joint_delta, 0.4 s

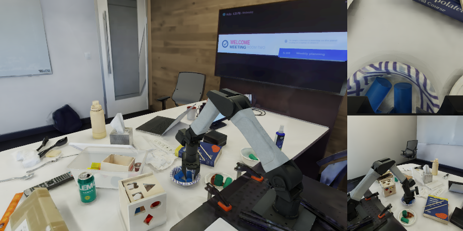R joints -8 142 84 -20 11 38, 425 -63 25, 19 -21 -96, -73 -68 1, 36. Camera -100 571 642, 67 -65 -34, -69 -72 3

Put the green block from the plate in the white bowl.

R500496505496500500501
